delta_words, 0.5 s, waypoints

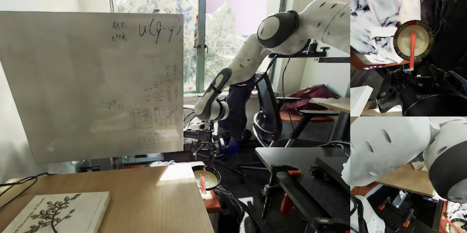R 155 534 787, -3 94 -34, 99 -1 -12, 88. Camera 455, 0 33 94, 100 1 0

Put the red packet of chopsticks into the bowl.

done
